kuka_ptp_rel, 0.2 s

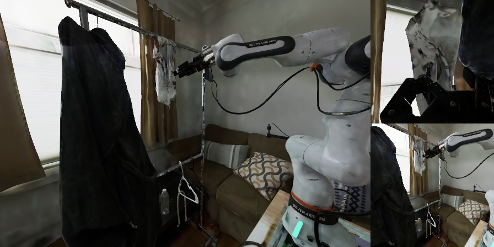R joints 47 -26 -23 -121 0 166 -11, 576 230 997, 80 48 -37, -51 86 0, 66. Camera -32 646 862, 78 -60 -19, -61 -79 0

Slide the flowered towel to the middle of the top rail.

PTP_REL {A1 -0.92, A2 -2.82, A3 0.84, A4 -0.74, A5 -0.30, A6 -2.31, A7 0.14}
GRIP(72.7)
